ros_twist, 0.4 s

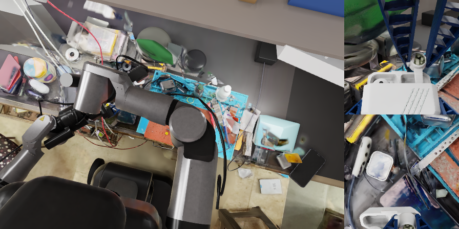R 383 49 103, 25 -13 -96, -67 -74 -7, 15. L 368 88 71, 71 -70 -9, -70 -71 0, 61. Camera 233 -138 942, 12 2 -99, 24 -97 1

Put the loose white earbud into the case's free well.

right_twist: {linear: {x: -0.010, y: 0.010, z: -0.010}, angular: {x: 0.00, y: 0.00, z: 0.00}}
right_gripper: {position: 0.000}
left_twist: {linear: {x: 0.000, y: 0.000, z: 0.000}, angular: {x: 0.00, y: 0.00, z: 0.00}}
left_gripper: {position: 0.019}
